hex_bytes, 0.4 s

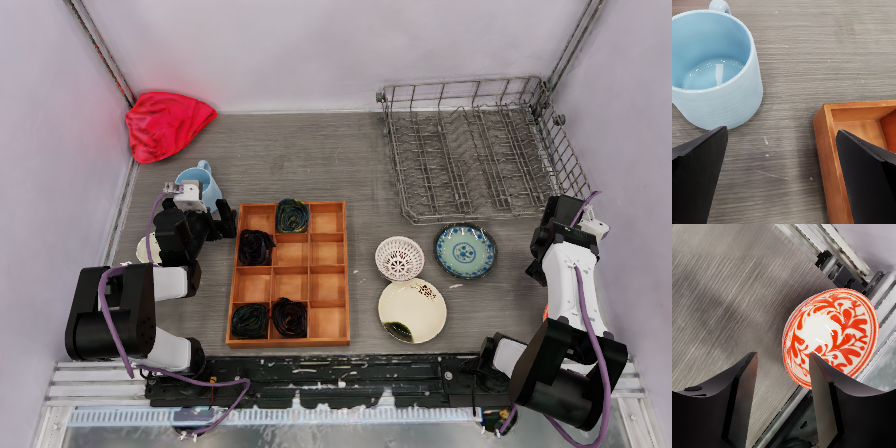R 441 864 335, 56 82 8, 59 -33 -74, 40. L -308 878 537, 11 30 95, 99 -9 -8, 85. Camera 965, -2 87 49, 100 2 0

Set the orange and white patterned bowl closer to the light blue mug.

72A8188EE8058007FA8748858267D780B7CA7C9000
